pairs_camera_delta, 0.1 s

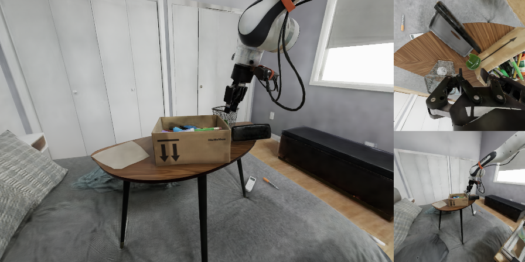R 131 -82 679, -22 88 41, -59 22 -78, 52. Camera 261, -3 -95 -31

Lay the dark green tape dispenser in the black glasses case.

position x=+3 y=+2 z=-11 rotation rx=+6.6 ry=-11.5 rz=-5.8 grip=+2
